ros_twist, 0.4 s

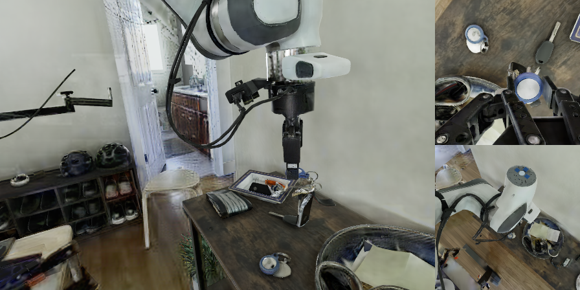R 597 -50 168, 1 -3 -100, 71 70 -1, 35. Camera 299 -362 370, 39 86 -33, 90 -44 -7

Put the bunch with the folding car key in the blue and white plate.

twist: {linear: {x: 0.032, y: 0.141, z: 0.016}, angular: {x: -0.01, y: 0.01, z: 0.15}}
gripper: {position: 0.000}
